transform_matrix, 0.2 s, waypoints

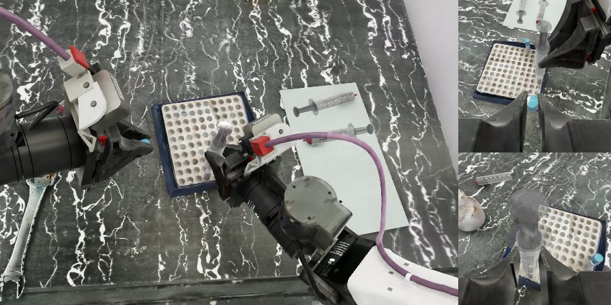R 276 -46 145, 80 58 -16, 59 -81 -2, 21. L 244 57 231, 42 -86 -27, -90 -44 -1, 14. Camera 23 15 703, 41 -13 -90, 1 -99 14
right matrix: 0.146 0.589 0.795 0.276 0.079 -0.808 0.584 -0.046 0.986 -0.023 -0.165 0.145; gripper: 0.021
left matrix: 0.112 -0.899 0.424 0.244 -0.249 -0.439 -0.863 0.057 0.962 -0.009 -0.273 0.231; gripper: 0.014

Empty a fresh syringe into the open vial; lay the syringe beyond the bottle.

right matrix: 0.171 0.588 0.790 0.277 0.107 -0.809 0.578 -0.044 0.979 -0.014 -0.202 0.132; gripper: 0.000
left matrix: 0.111 -0.899 0.425 0.244 -0.249 -0.439 -0.863 0.057 0.962 -0.010 -0.273 0.231; gripper: 0.000
